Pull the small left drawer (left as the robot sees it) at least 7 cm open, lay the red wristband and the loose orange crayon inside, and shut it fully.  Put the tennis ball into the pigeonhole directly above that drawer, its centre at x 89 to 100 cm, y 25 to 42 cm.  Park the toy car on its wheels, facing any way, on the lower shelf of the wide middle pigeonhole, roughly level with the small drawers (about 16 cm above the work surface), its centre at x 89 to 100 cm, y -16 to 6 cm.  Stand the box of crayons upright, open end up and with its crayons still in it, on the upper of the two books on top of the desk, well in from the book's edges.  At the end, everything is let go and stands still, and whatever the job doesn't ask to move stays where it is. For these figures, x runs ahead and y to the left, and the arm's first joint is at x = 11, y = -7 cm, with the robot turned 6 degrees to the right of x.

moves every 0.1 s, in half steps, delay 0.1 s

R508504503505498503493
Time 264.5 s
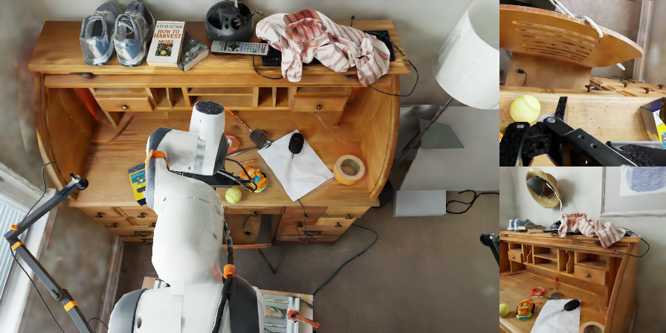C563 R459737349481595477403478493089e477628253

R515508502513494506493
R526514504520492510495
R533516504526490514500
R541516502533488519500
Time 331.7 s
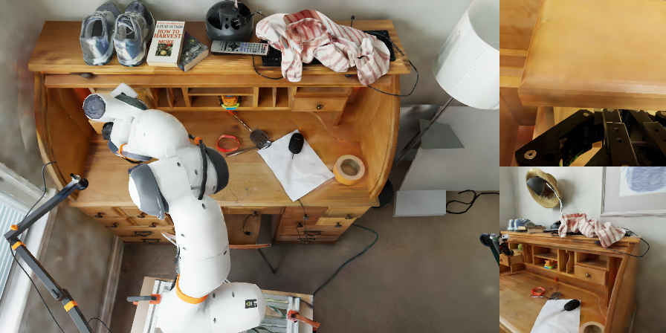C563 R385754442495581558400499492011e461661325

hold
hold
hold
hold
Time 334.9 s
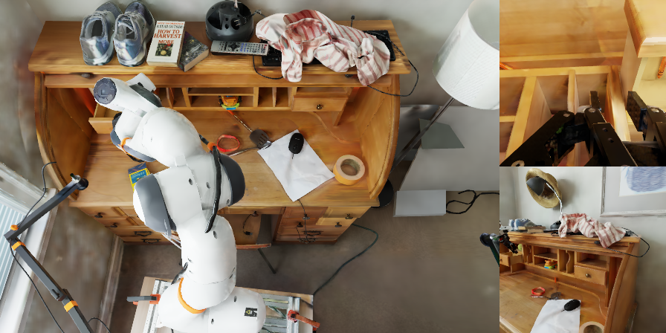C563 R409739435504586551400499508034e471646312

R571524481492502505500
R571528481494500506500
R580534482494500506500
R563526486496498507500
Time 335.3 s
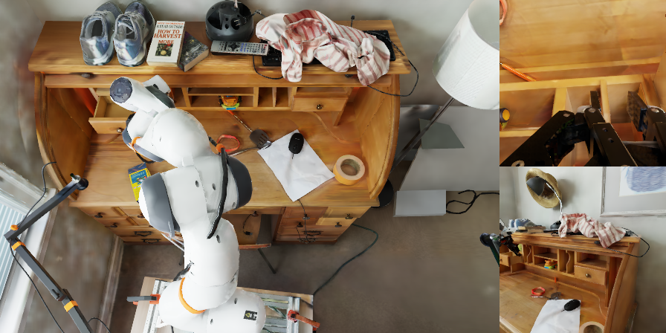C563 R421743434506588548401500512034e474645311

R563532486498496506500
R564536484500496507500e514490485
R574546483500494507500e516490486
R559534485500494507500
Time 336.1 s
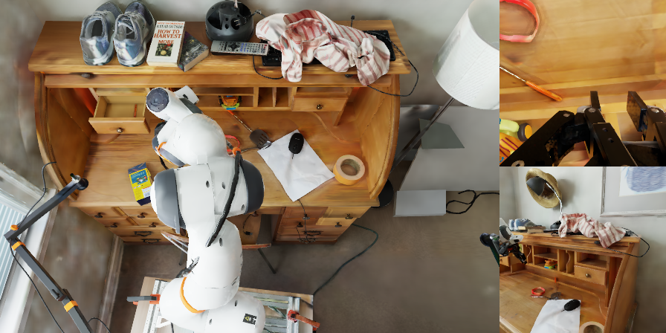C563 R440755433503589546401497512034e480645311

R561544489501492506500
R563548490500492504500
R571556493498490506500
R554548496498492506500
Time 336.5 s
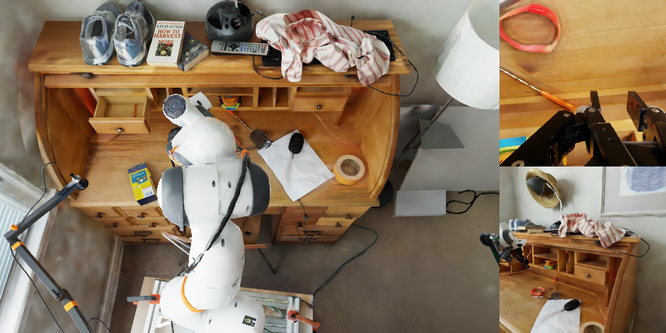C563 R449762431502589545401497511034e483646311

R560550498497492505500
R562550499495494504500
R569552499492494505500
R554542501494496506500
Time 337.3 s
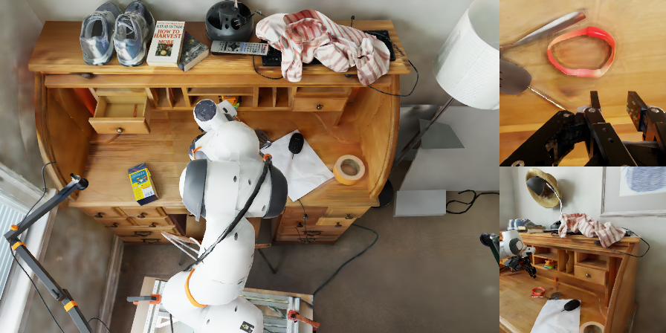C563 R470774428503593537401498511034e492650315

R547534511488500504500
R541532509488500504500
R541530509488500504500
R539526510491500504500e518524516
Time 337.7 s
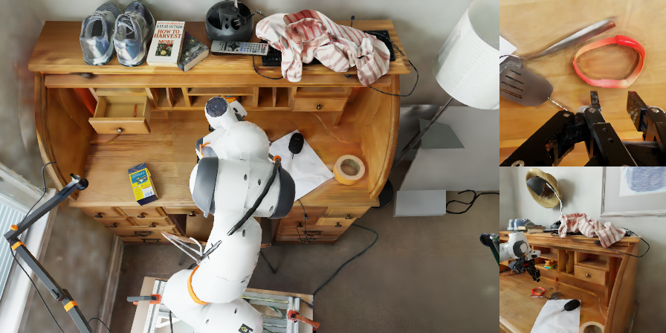C563 R479779428504595530401500513034e496653316

R533524511492500505500e516522515
R527520510492500505500
R522518509493498503500
R522518509495498504500
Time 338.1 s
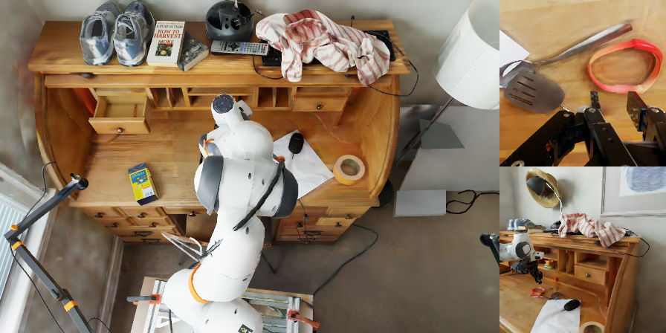C563 R483781428504596526401501514034e498654317

R522518509495498504500
R524518508
R524518508495500504500
R516514508
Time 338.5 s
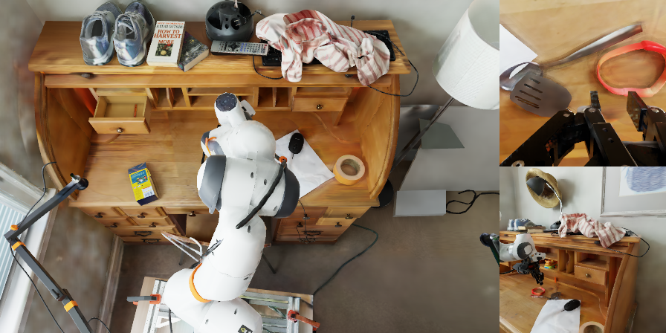C563 R486782428505597524401501514034e499655318

R511512509
R506508509
R505508508
R503508507
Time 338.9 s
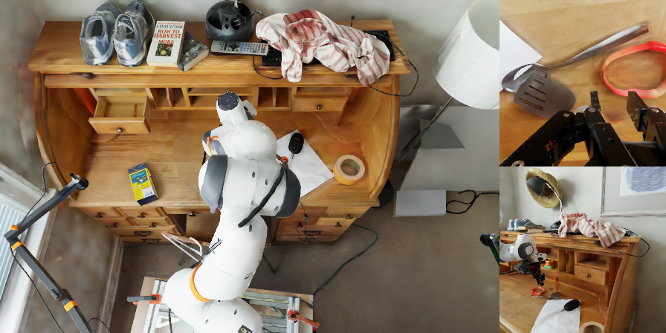C563 R487783428505597523401502515034e499656319

R503508507
R503508507
R504506505
R502502504
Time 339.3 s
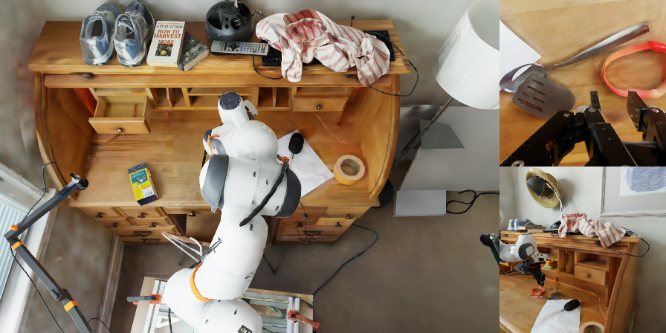C563 R488784429503597522401500514034e500657319

hold
R497498501
R496498500
R496498500
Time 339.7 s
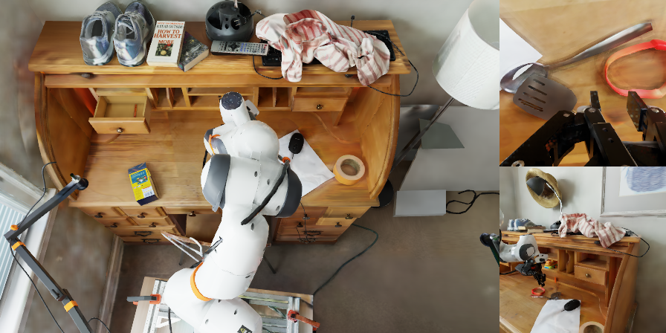C563 R488784429503597522401500514034e500657319

hold
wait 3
R502512501
R501524503501498498500
R501542506
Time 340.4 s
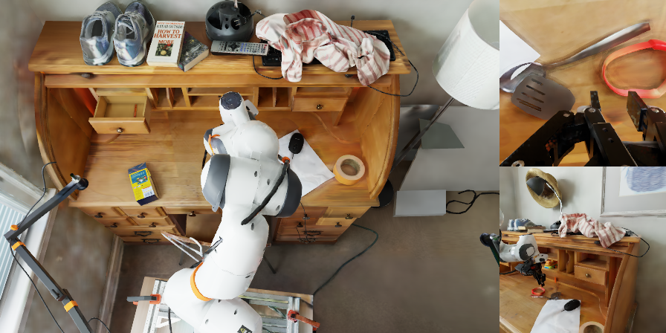C563 R487784429503598522401500514034e500658320

R504556509503496499500
R505566515504496498500
R507570519504494498500
R506564520505496496500
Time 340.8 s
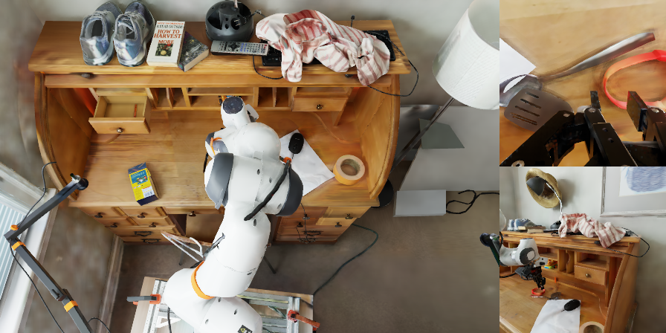C563 R487791428501598521401498513034e502661322

R503556521505496496500
R504544519503498495500
R503536518503498495500
R504522517504498493500
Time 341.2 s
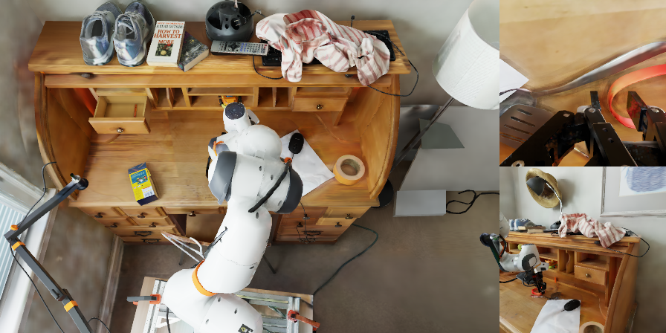C563 R487799429500598521401497512034e503666325

R505512515504498493500
R506506513506500494500
R506504513506500494500
R505504510504500493466
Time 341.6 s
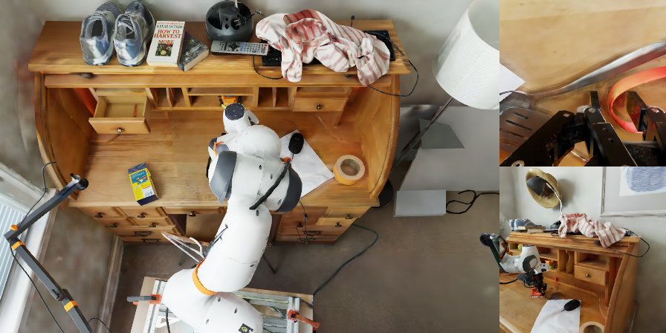C563 R487801430500598521401497511034e502668326

R505504510504500493466
R502504508503500495469
R501502506502500497479
R501502503501500498488
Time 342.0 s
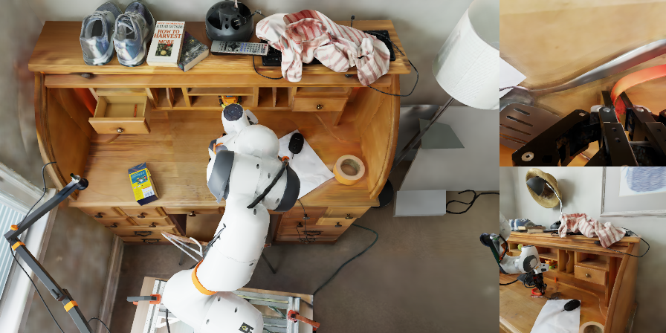C563 R488801431502597522401500511009e501668327

R502502501500500500494
R503502499500502500494
R503502499500502500494
hold
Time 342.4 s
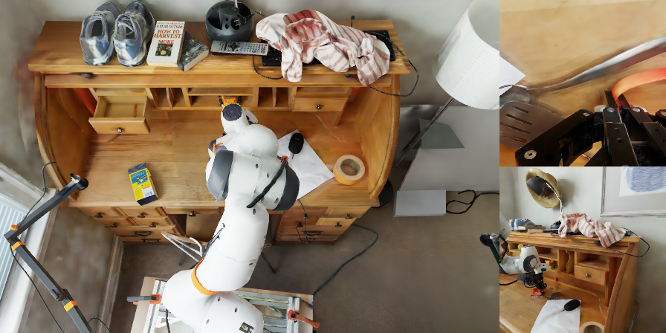C563 R488801431503597523401500511006e501668327

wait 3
R498490499
R495478497
R492462495
R486446491
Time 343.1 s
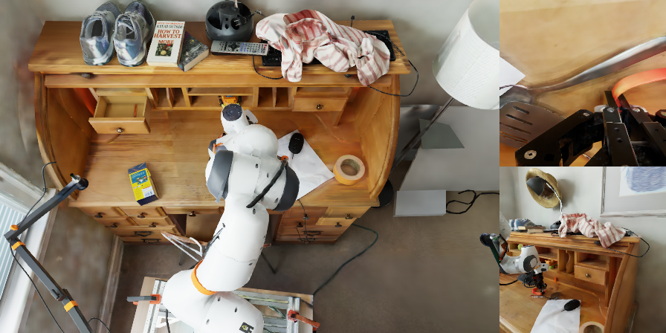C563 R488801431503597523401500511006e501668327

R483438489
R480432483
R469428474499500502494
R460424466
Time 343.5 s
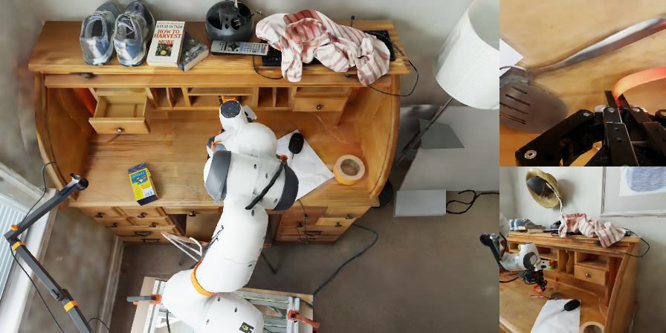C563 R486795434503597526401500511006e500666326

R466440460
R476454459494502501494e481450467
R488470459493502500494e487460473
R494480461493502500494
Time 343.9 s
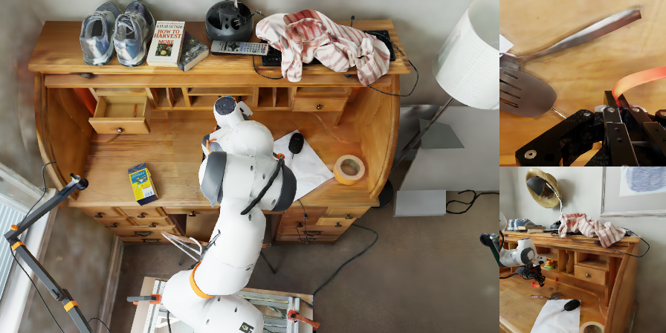C563 R482789434502596528401499511006e498662324

R495482466493502500494
R497484467493502500494
R498482473
R498484480
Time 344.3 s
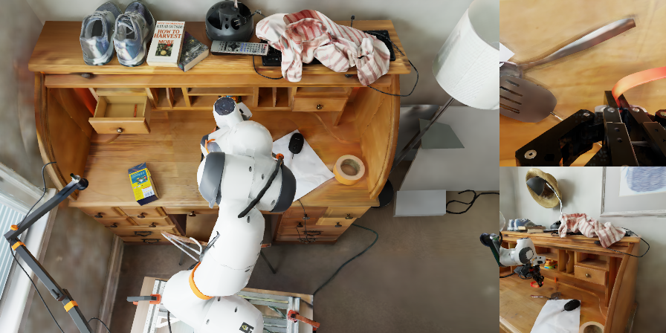C563 R482788431502597526401499513006e498660322

R499490487
R496496495
R496502500
R497506505
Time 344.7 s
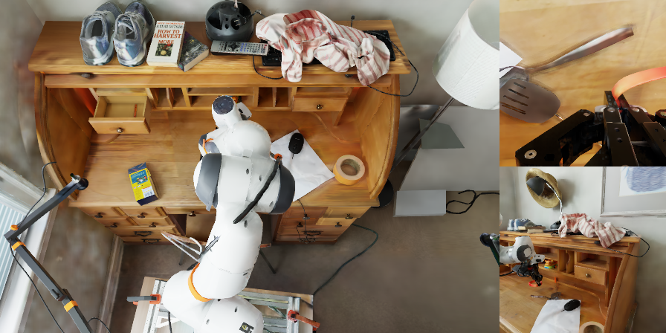C563 R482786429503597524401500512006e497657320

R498506506
R500506507
R500504507
R500504507
R500504507
R500504507
R500504507
R500504507
R500504507
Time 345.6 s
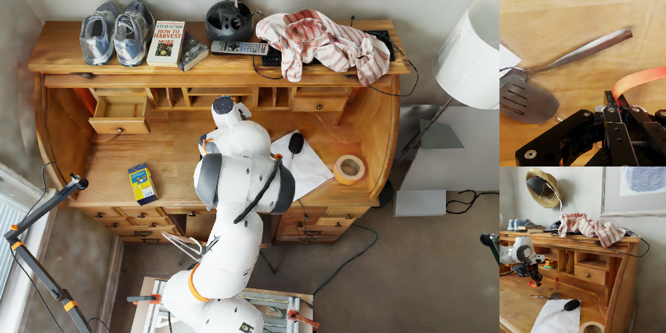C563 R482786429503597524401500512006e497657321

R498502506
R500500504
hold
hold
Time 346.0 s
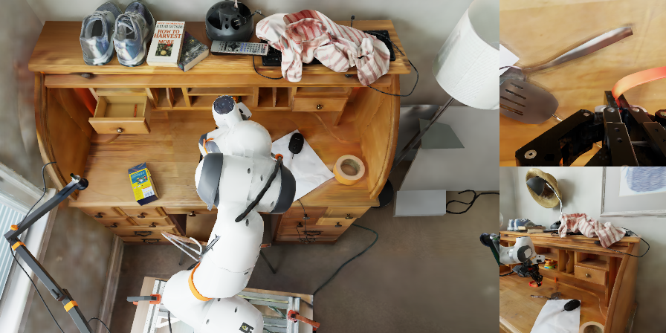C563 R481787429502597524401500512006e497658321

hold
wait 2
R485482498503500499494
R470466495506500502494
R446438492509502501494
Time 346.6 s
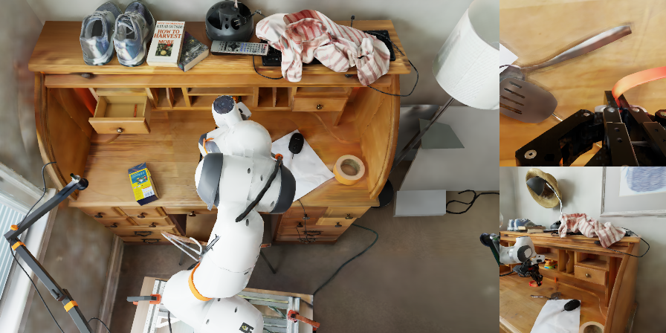C563 R481786430502597525401499511006e497658321

R430412487512504503494
R417390478515508502494
R409378469517508503494
R406374462518510502494
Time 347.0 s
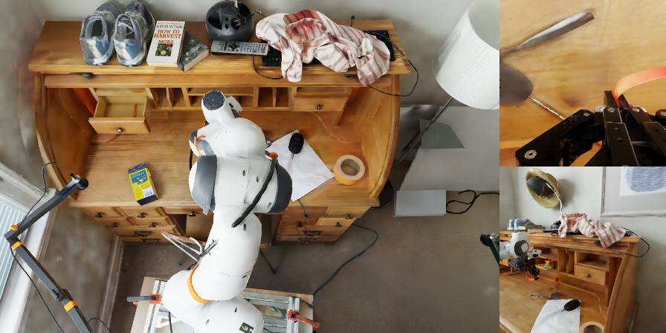C563 R470776432499596530401496511006e494654318

R405374459518510502494
R408378459518510502494
R408378459517510503494
R409382461517508503494
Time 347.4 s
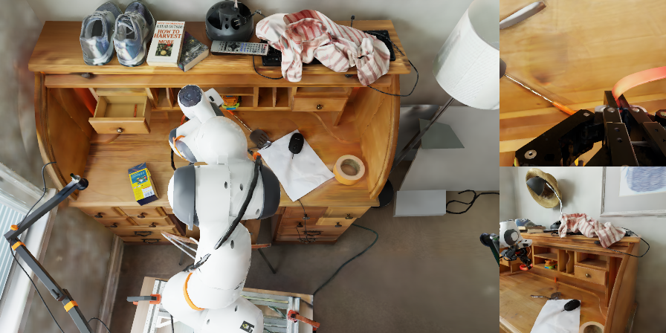C563 R454759430498593537401493512006e486645310

R408386466518508502494
R404400473519504500494
R399412477520502498494
R402432483519496496494
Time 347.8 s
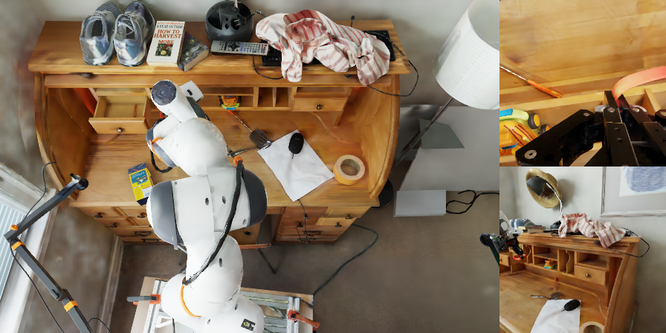C563 R438743428496589545401490512006e480639302

R411448491519494493494
R419458501517492492494
R420464511517492492494
R421466517517492492494
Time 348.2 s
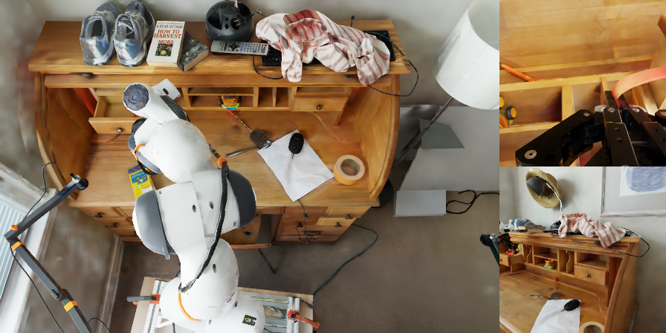C563 R422735427496586552400492505006e475637299

R416468521517490492494
R441480519513494494494
R438486523513494494494e471512520
R434488527513494494494
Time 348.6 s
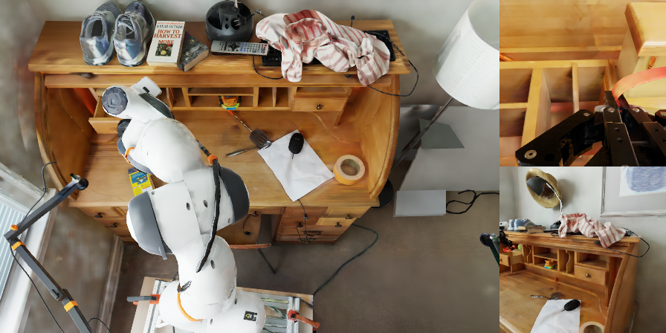C563 R410730428495582557400495499006e472638300

R426488527513492494494
R416494532513492494494
R412502539513494494494
R434506537509498496494
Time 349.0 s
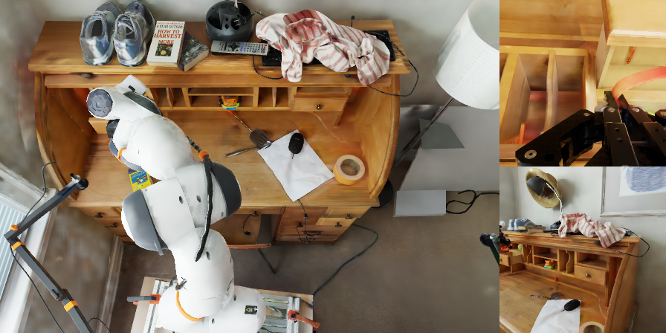C563 R399729430494579561400498493006e468640304

R438522542507500500494
R442534546
R448546550
R450558549
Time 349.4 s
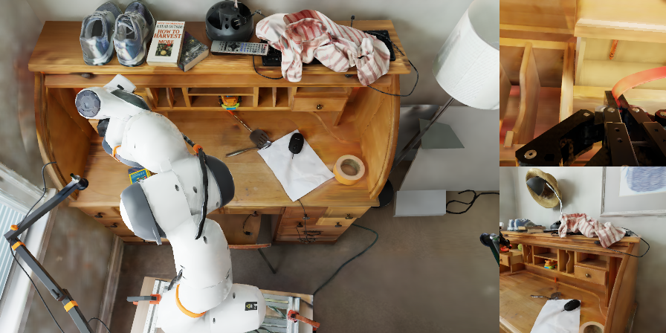C563 R391731434494578563400499491006e465645310

R462562542
R472562537
R481552530
R487542525506502499494
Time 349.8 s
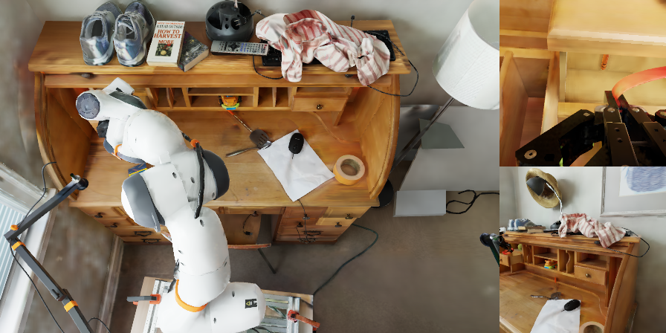C563 R386741438494578562400499492006e462652317

R489536521503500499494
R488536519498500499494
R489524514
R490524512498500499494
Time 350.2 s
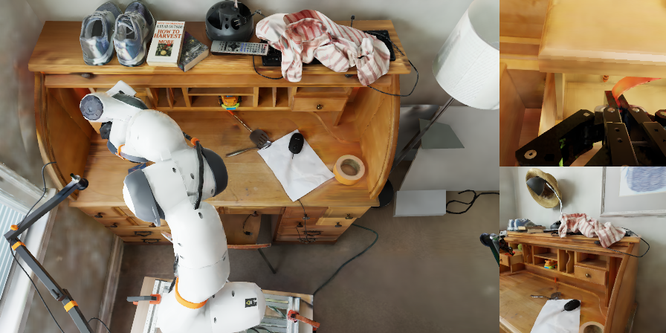C563 R386747441495579561400499492006e461655320

R491524511497500498494
R490524508
R489524507497500498494
R488520504496500500494
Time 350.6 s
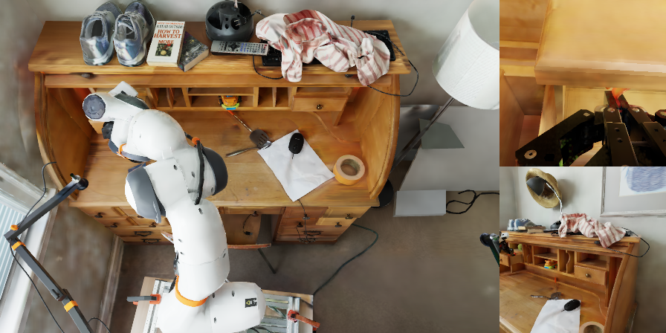C563 R386750442495580560400499492006e461658322

R488520504
R489520503
R487520501
R488514500
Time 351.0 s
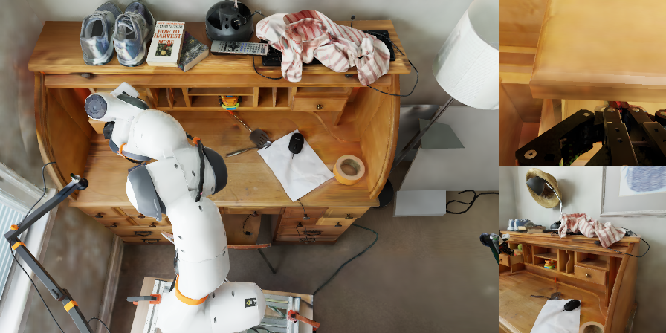C563 R386753443495581558400499493006e460660324

R488508500
R488502500
R488500500
R488500500
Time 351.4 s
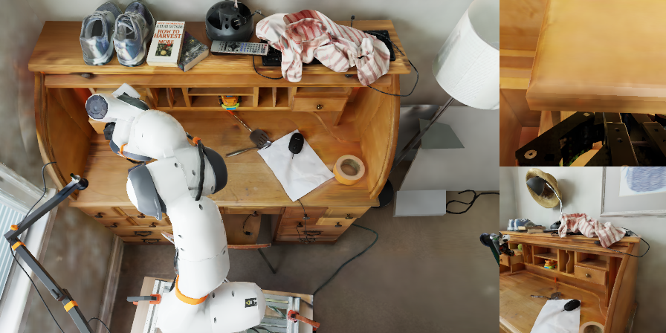C563 R386755443495581558400499493006e460660324

R490502501
R496502502501500498514
R501502503499500497513
R503500502498500499513
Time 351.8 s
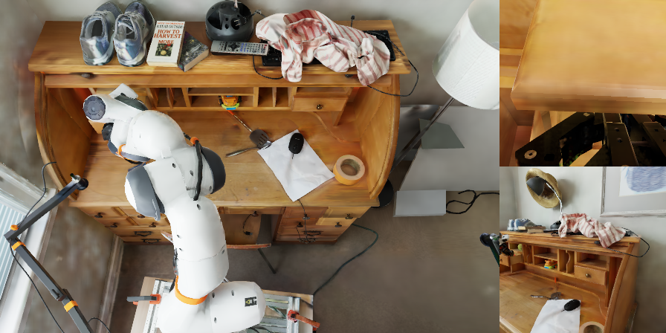C563 R384755442495581558400500492010e459661324

hold
hold
hold
hold
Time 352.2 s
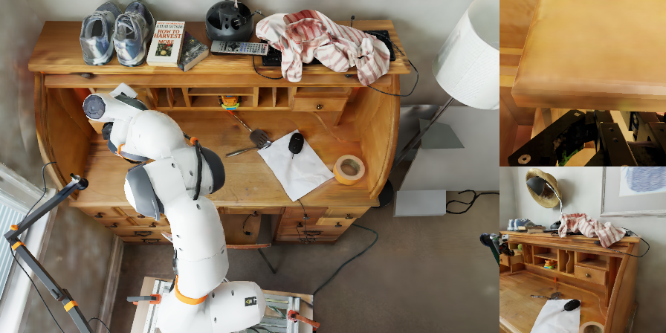C563 R385755443495581558400500492019e459661324

hold
hold
hold
hold
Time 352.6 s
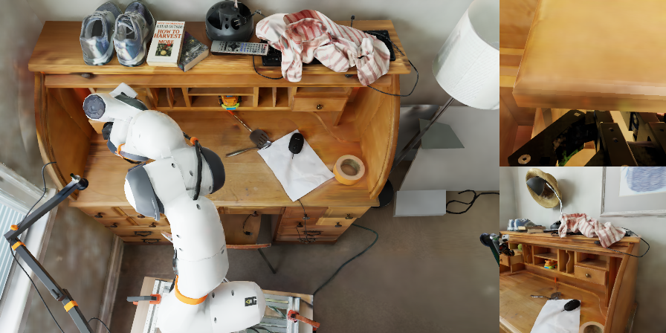C563 R385755443495581558400500492019e459661324

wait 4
R501486491
R502470482
R502446466
R505424454
R517408435503500499500
R527404420
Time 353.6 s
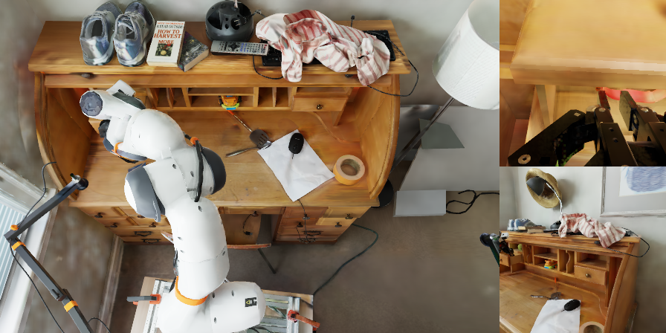C563 R383749441493581558400498492019e460658322

R542414406507500497481
R553426396508500498481
R563448388512502500484
R568464384513502506494
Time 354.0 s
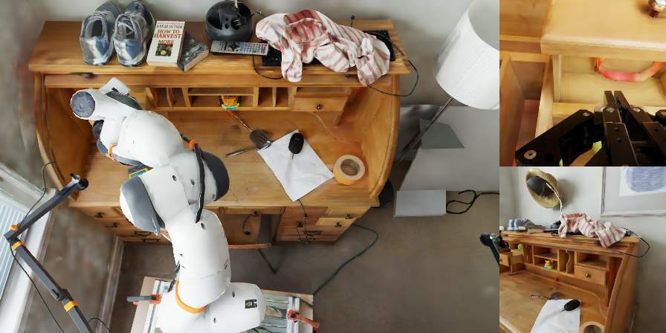C563 R385737433493580560400499491003e463648313

R564488394515500507500
R561506403517500506500
R545532424516500508500
R529552438514500509500
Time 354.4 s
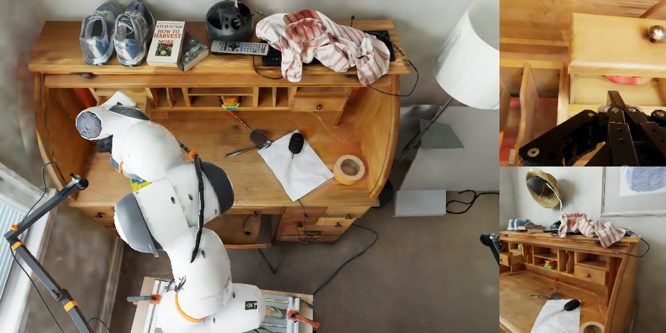C563 R392735421492575565400498490000e465640302

R513568454514500509500
R499576464511498509500
R489576472510498511500
R484578480508498510500
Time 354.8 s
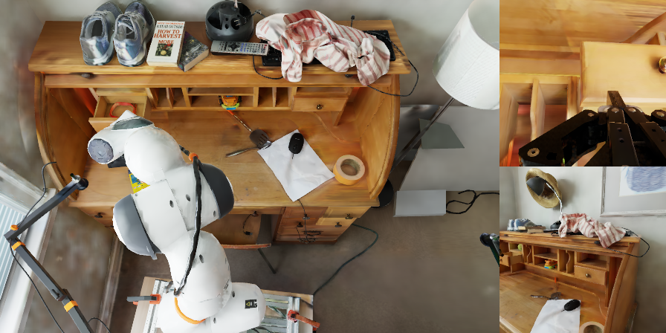C563 R395744416491570571400497491000e465640302

R485566490506498509500
R487552501505498508500
R490528512504498505500
R491512518504498505500
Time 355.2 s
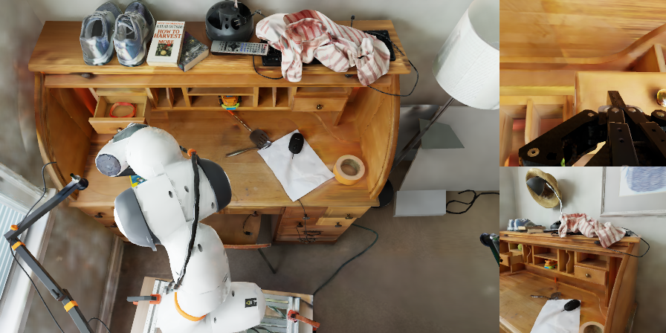C563 R393754414489568572401495490000e464642306

R492504531
R492502540
R493504560
R494508574
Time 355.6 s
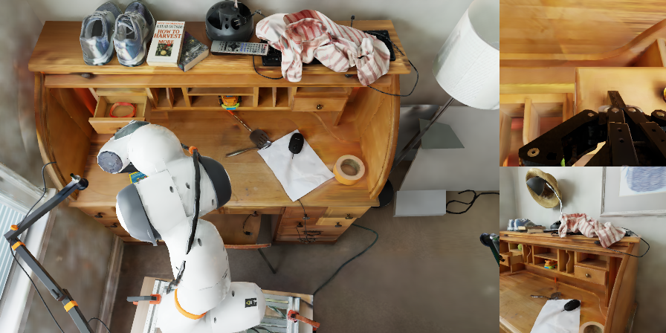C563 R393753419489567574401494490000e464645309

R492510587
R491512596
R490512595
R489512590498496503500
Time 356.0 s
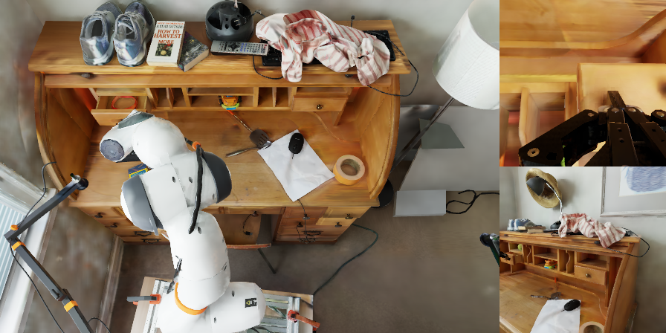C563 R394753430490566575401495491000e463649314

R488512568497494505500
R488512556497494505500
R489512547497494505500
R491508537498494503500
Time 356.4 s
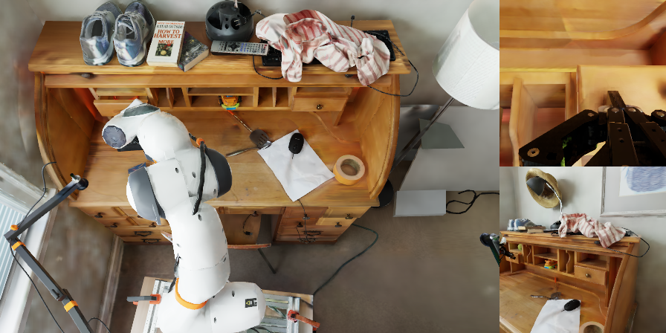C563 R393754440490566574400495492000e463655320

R489508533500494504500
R489506529500494504500
R491506522498494506500
R490506520498494506500
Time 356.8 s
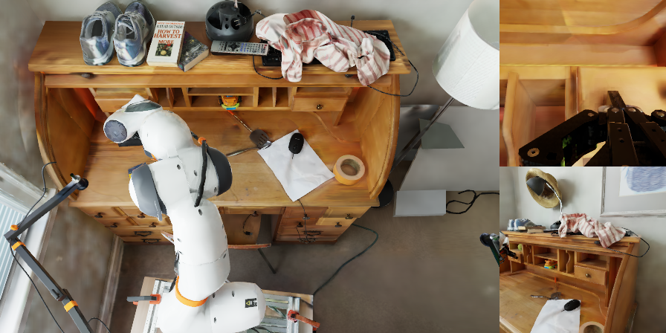C563 R393754445490566574400495492000e463658323

R491506518498494503500e493516512
R492502524500494504500
R495500527
R494500532
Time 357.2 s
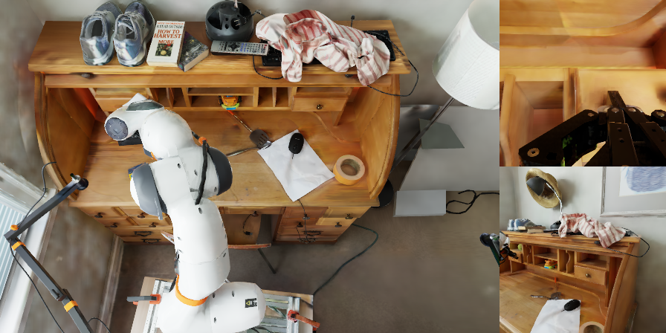C563 R393755446489567573401494491000e463659324

R494500532
R494500532
R496498533
R496498533
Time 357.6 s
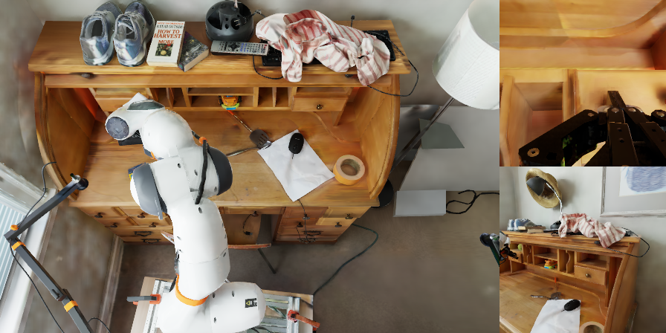C563 R393755446488568572401493490000e463659324

R496498533
R496498533
R496498533
R496498533
R497490517
R499484502
R500480481502498501500
R502476459500496500500
R503480428496494500540
R506488400489492498540
R506494407489492498540
R510504398486490496540
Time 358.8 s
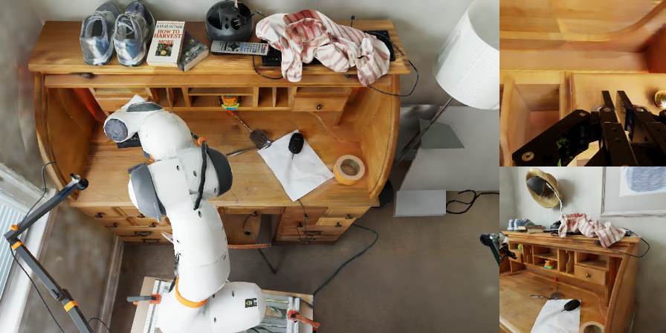C563 R392754440487569571401494488016e463656321

R509512392483488494540
R510516398482490495540
R510526393480488494540
R512532391480486494540
